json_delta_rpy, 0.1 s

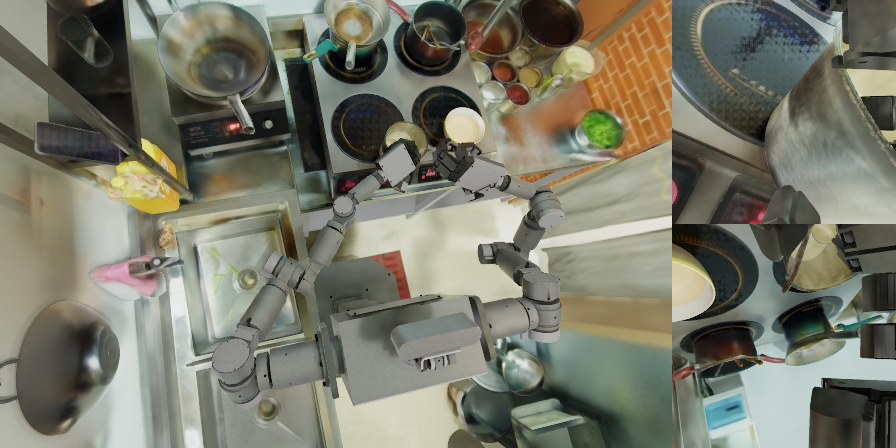R 489 -297 552, 82 -4 -57, -45 -66 -60, 48, tips -60 -63 139, -71 -119 138, -47 -138 137, -6 -89 62. L 547 -167 412, 31 -2 -95, 76 -59 26, 35, tips -58 86 125, -61 127 121, -38 152 127, -11 105 33. Camera 169 217 1399, 19 -13 -97, -18 -98 10

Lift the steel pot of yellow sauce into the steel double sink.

{"right": {"grip": 0.40}, "left": {"position": {"x": -0.2, "y": -0.2, "z": -0.7}, "grip": 0.29}}
